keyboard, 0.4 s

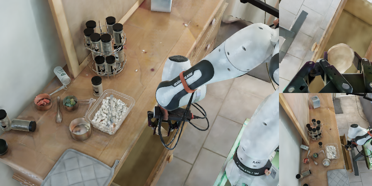R 87 1171 776, -14 95 -27, -99 -14 2, 53. Camera 1462, 0 77 64, 100 0 0

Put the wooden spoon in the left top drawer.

> d4 f62 w41 i6 q20 j11 x40
